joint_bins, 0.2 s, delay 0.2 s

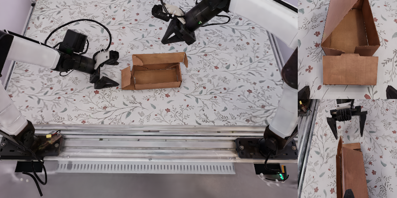R joints 37 111 103 -57 -39 -44, 296 -45 217, -11 70 -71, 99 4 -12, 0. L joints -26 103 42 8 45 42, 274 132 53, 7 -82 -56, -100 -8 0, 94. Camera -179 13 750, 45 -1 -90, 1 -100 2

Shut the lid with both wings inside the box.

128 128 128 128 129 129 0 128 128 128 128 128 128 255
